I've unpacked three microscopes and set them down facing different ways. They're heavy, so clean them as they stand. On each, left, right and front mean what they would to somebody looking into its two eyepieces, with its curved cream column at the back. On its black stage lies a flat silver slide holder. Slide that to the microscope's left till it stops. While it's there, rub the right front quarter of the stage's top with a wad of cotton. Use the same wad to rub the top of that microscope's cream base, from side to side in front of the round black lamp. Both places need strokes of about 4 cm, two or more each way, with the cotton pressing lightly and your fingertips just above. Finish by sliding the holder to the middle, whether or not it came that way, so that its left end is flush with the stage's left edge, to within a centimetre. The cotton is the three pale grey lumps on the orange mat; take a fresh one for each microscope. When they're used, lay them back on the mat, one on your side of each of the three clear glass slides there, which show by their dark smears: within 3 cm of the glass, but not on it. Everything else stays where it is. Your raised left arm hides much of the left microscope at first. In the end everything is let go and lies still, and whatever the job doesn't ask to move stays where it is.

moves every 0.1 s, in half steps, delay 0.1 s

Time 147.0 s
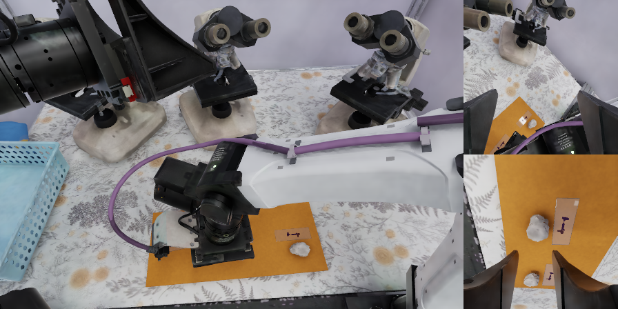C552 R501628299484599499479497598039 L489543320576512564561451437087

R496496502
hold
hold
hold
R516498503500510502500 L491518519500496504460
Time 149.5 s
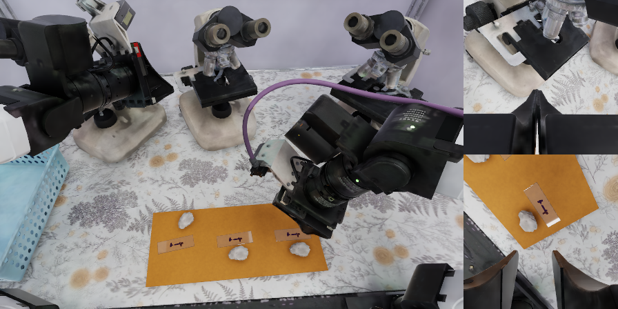C552 R537613306469592524548494588039 L469585363547534582587468463000

R572514503496538496500 L466554566505484514500
R568516502494536496500 L470544560507486512500
R556518500494532496500 L472532554507488512500
R538522496492522494500 L479510539509492509500
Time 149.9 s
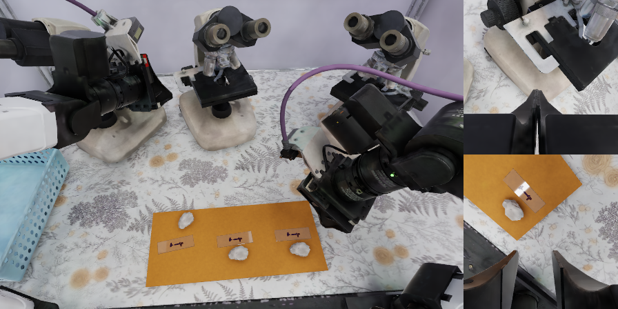C552 R545610307470591530561494579039 L465595371540538583591473469000

R536524494492520494500 L484502537510492507500
R536524494492520495500 L488496535510492505500
R540522497492524495500 L490496537510492505500
R536520496492522497500 L492498536508492505500
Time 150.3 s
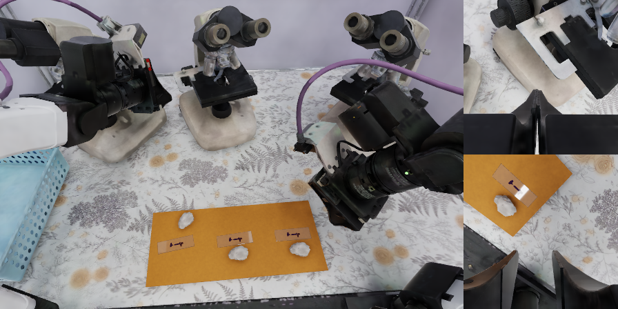C552 R549610307472590533567494574039 L464599374537539584592475471000

R532522496492518495500 L492494534510494505500
R530522496492518495500 L492490532510494505500
R528522494492516497500 L494490532510494505500
R526522494492516497500 L494490532510494505500
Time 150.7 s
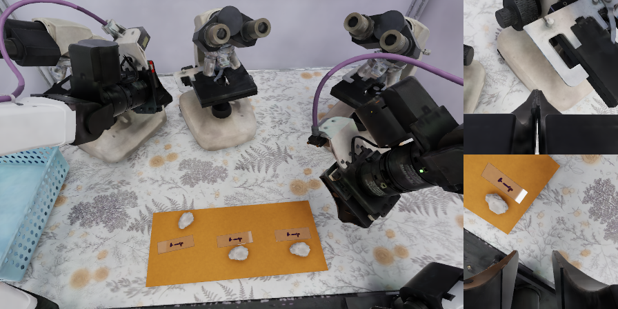C552 R553609308474590536572493569039 L463601376535540585593476473000

R520524493490512497500 L494488528510496505500
R514528493490508495500 L495484522508496503500
R510528493490506495500 L497482518508498503500
R508528493490506495500 L497480516508498501500
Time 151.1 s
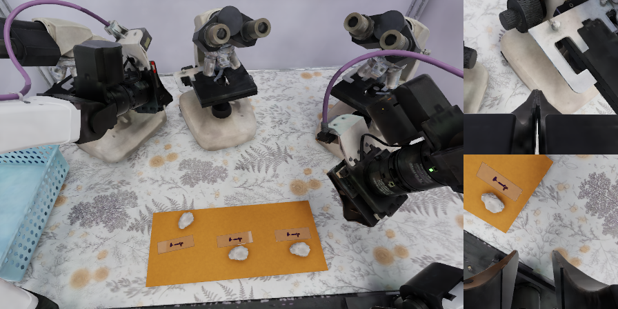C552 R554608308474589537574494567039 L463602378534540585594477473000

R508528493490506495500 L497482516508498501500
R508528493490506495500 L497484514508498503500
R506524494492504495500 L497484514506498502500
R504514500496504498500 L495490510
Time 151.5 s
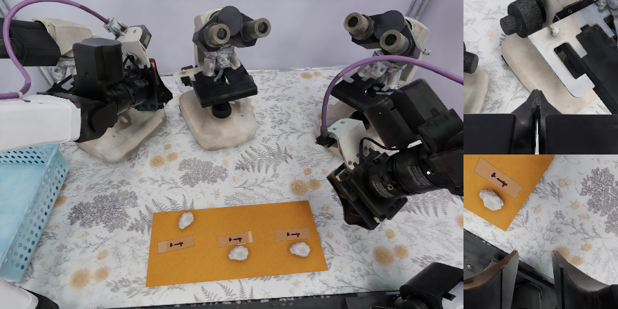C552 R555611306476591534575495566039 L463600379533538587594478473000

R502506502 L498496506
R500502504
R498498506 L498504498
R498496506 L498504498
